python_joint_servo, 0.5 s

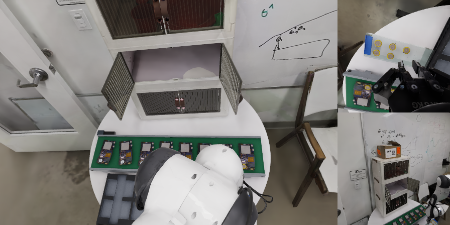R joints -29 52 1 -126 -16 178 -31, 433 -205 73, 0 -1 -100, -32 95 -1, 30. Camera 166 -185 1166, 50 20 -84, 14 -98 -15
arm.servo_j([-0.512, 0.907, 0.018, -2.197, -0.278, 3.109, -0.547])
arm.gripper.move(0.030)

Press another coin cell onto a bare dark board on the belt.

arm.servo_j([-0.551, 0.918, 0.013, -2.253, -0.184, 3.170, -0.419])
